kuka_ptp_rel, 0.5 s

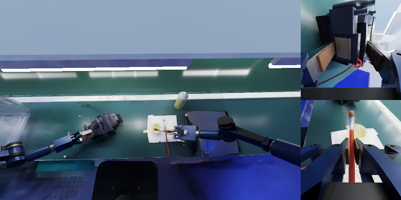R joints -40 23 -93 -2 -30 54, 413 -287 84, 20 76 -62, 98 -18 10, 8. L joints 56 35 -93 113 32 95, 400 205 73, 51 -75 -42, 23 -34 91, 56. Torso joints 30. Base. Camera 217 -155 875, 47 -2 -88, 1 -100 3

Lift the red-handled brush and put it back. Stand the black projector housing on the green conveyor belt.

R: PTP_REL {A1 7.68, A2 -0.01, A3 -5.13, A4 -22.30, A5 -0.13, A6 -19.97}
R: GRIP(0.0)
L: GRIP(14.7)
